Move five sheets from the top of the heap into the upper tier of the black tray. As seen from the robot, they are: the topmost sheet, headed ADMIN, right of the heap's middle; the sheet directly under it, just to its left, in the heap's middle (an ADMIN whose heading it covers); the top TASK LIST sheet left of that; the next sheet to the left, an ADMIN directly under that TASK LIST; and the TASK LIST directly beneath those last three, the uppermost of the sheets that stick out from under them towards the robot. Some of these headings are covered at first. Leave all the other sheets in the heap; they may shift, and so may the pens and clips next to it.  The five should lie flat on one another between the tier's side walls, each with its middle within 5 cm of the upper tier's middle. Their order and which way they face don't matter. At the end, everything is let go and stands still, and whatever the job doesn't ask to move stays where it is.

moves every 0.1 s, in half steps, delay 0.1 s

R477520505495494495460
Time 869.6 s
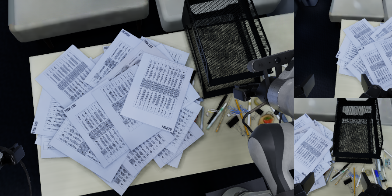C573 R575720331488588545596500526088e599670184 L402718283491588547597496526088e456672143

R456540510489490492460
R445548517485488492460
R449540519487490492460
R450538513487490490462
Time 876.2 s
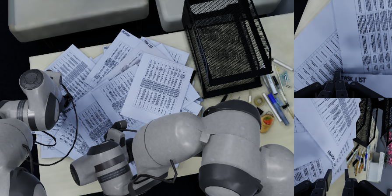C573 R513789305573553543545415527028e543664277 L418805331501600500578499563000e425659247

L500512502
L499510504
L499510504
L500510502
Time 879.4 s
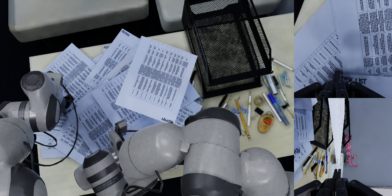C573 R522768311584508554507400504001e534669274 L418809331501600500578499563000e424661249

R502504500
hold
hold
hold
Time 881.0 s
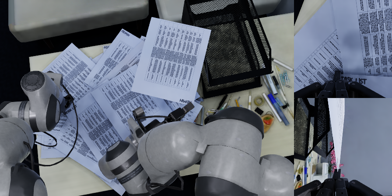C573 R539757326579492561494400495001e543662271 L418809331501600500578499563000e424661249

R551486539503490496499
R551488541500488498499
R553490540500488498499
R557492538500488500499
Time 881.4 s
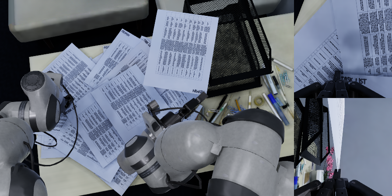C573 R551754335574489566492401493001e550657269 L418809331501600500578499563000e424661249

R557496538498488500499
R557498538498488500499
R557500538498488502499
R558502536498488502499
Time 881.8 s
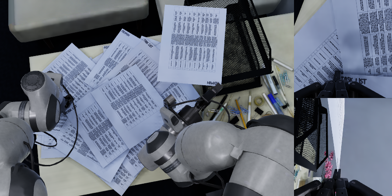C573 R563753342569490572492401493001e558652265 L418809331501600500578499563000e424661249

R561502537496488501499
R561502537495486503499
R561502537497486504499
R562500535497488504499
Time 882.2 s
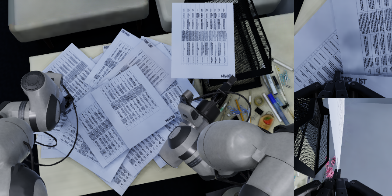C573 R576754349562493578494400495001e566649262 L418809331501600500578499563000e424661249

R560504535498488502499
R559502539495486503499
R561502537495486503499
R561502537495488503499
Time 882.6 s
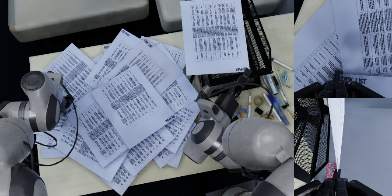C573 R589754356556496583496400498001e573647258 L418809331501600500578499563000e424661249

R559502537498488502499
R559504537498486502499
R560512535496486501499
R560520533492488503499
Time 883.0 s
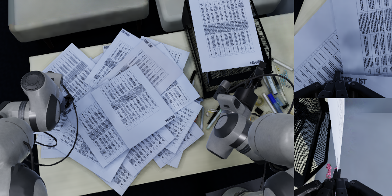C573 R602755363549499587498400500001e580646257 L418809331501600500578499563000e424661249

R537516523494492501499
R524528517492494499499
R513542510492494499499
R519542511492496499499
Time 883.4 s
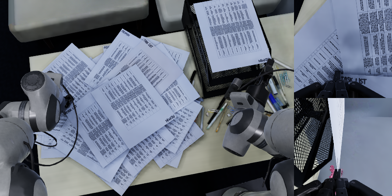C573 R609760366544505590498400506001e583646259 L418809331501600500578499563000e424661249

R513528510494498499499
R499524504494500499499
R498526502494500499499
R499522504
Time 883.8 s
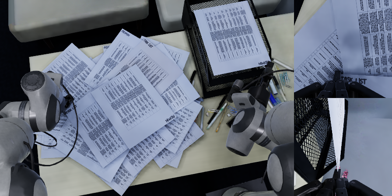C573 R611767367543509590498401511001e583648265 L418809331501600500578499563000e424661249

R499516504496500499499
R500514502
R500514502496500499499
R502516502
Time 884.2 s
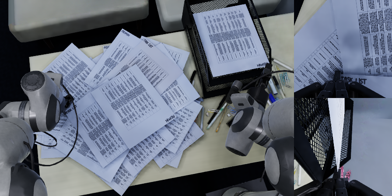C573 R611770367543512590497401514001e583649268 L418809331501600500578499563000e424661249

R499514504498500498499
R499506504
hold
hold
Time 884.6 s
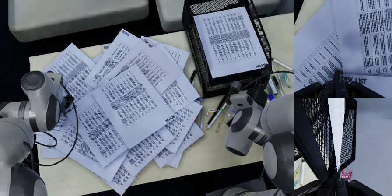C573 R611773367543512589496401515001e582649270 L418809331501600500578499563000e424661249

hold
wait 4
R502496502488500510517
R502492502475502521517
R506488503468502524514
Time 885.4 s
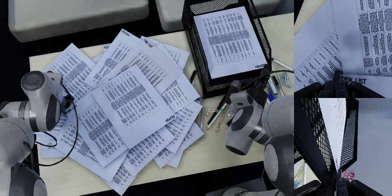C573 R611773367543519588501402520008e583649268 L418809331501600500578499563000e424661249

R506496499471502522505
R508516487471502522500
R509512479471502522500
R500492458482504514510
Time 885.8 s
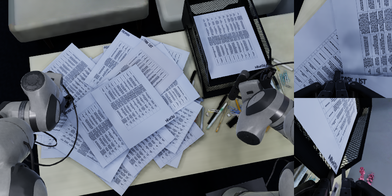C573 R611773365539545580518411541018e587645253 L418809331501600500578499563000e424661249

R484484439495506503510
R482492453500504498507
R465494473500504500500
R449492493498506502500
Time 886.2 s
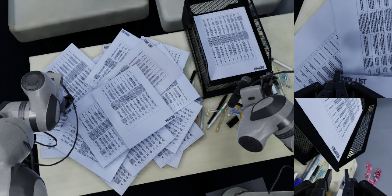C573 R609771356540550577523414545028e587644242 L418809331501600500578499563000e424661249

R433494487498508500500
R440494479500508498500
R440496479500506500500
R440496481500504500500
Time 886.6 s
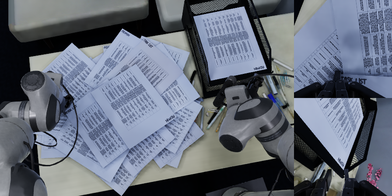C573 R596770354543551575526414544028e585644239 L418809331501600500578499563000e424661249

R443498478498504500500
R439500475
R440498479
R443500476
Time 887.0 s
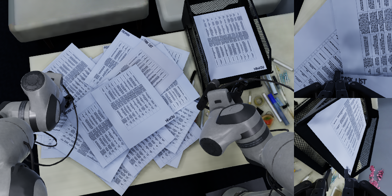C573 R582770350544552573527415545028e584644236 L418809331501600500578499563000e424661249

R443506474
R445504476
R445508476498498500500
R443510474
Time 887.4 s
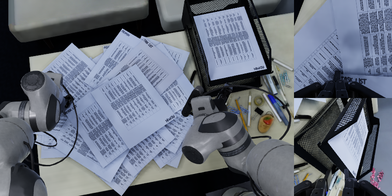C573 R570771344543552573527415545028e582644236 L418809331501600500578499563000e424661249

R445508474500496500500
R447510472500496500500
R446514470500494500500
R448512470500494500500
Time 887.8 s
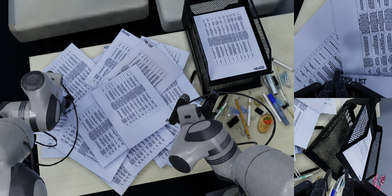C573 R558773339540553574525415547028e580644237 L418809331501600500578499563000e424661249

R448514470502492500500
R448516468500490500500
R448518468500490500500
R450518467500490500500
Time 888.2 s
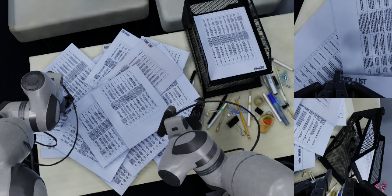C573 R547777332535553577522415548028e577644238 L418809331501600500578499563000e424661249

R450520467500488500500
R450520465500488500500
R450520465502488500500
R451522463502486500500
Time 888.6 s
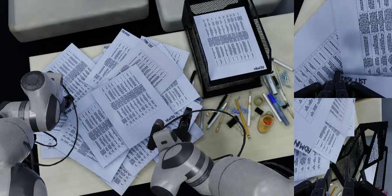C573 R536781324528553580517415551028e573645241 L418809331501600500578499563000e424661249

R451524463502484500500
R450522465500484500500
R450522467500486500500
R454522467502486500500
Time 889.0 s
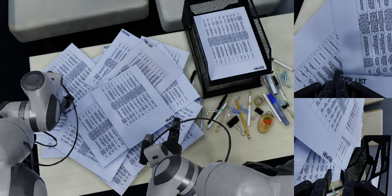C573 R525785316519553582511416552028e569646245 L418809331501600500578499563000e424661249

R470514482502492500500
R478510487500494502500
R475508488500492502500
R476512483500492500500
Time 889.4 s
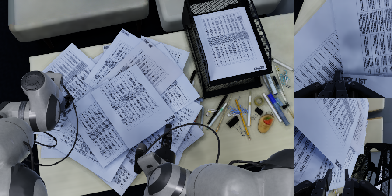C573 R519788311513553584508415553028e564647248 L418809331501600500578499563000e424661249

R484510488502494500500
R483506492
R485506492502496500500
R487506494500496500500
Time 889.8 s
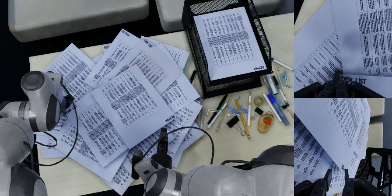C573 R515790308510553584506415553028e562648249 L418809331501600500578499563000e424661249

R489506494
R489504494500496502500
R489506492
R494502499
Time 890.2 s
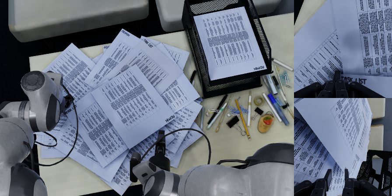C573 R513791306508553584505415553028e560648250 L418809331501600500578499563000e424661249

R497500504
hold
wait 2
R499516520
R501530536502498498500
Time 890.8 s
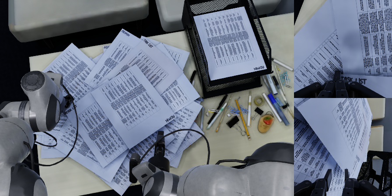C573 R512791306507553584505415553028e559649252 L418809331501600500578499563000e424661249

R504530547
R502516547
R498498530
R500500514
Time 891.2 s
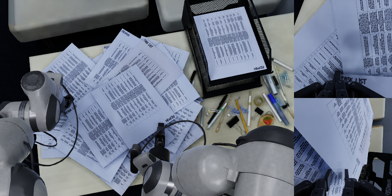C573 R513796315508552585504415552028e556651259 L418809331501600500578499563000e424661249

hold
hold
R500500498500500500472
R499498494502500500472
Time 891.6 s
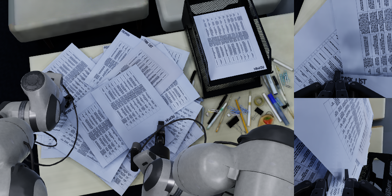C573 R513796316507552585504415552026e556651260 L418809331501600500578499563000e424661249

R499490492512500500476
R499484490522500499485
R500464488529500498494
R501444492531502496495
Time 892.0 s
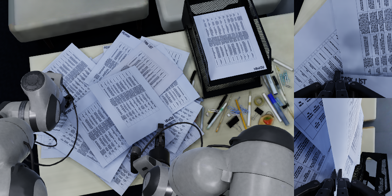C573 R513793315507542590503409542004e553652259 L418809331501600500578499563000e424661249

R500420498535502497500
R501416494535500497500
R503414496535500497500
R505416497535502499500
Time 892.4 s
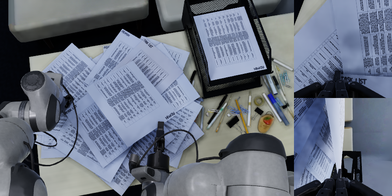C573 R513777315508518598501402518002e551653255 L418809331501600500578499563000e424661249

R502454498518502499499
R501490496
R500504500
hold
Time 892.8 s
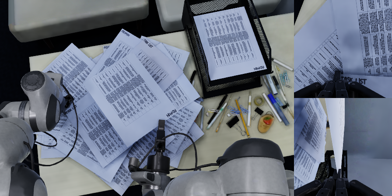C573 R513768314509507599500400507002e551652253 L418809331501600500578499563000e424661249

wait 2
R522492519502506500499
R543484540504512501499
R553480552506514501499
R548482547504510499499
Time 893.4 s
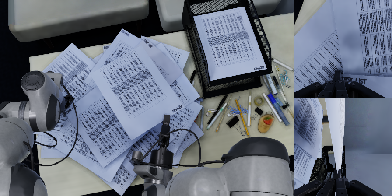C573 R519766320515505599500400505002e553651254 L418809331501600500578499563000e424661249

R548484545504510499499
R550482545502510500499
R550486545502510500499
R552486544502510500499
